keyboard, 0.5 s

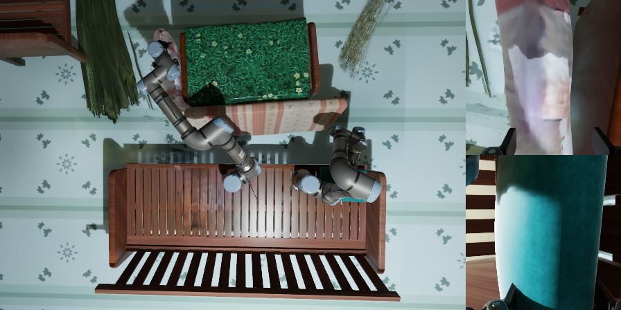R 706 1841 -164, -1 45 -89, 0 89 45, 73. L -452 1628 486, -6 100 -1, 99 6 15, 76. Camera 1898, -4 100 -2, 100 4 0

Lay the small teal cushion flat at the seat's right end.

R> f2 w1 z15 L> a7 f14 w1 z8
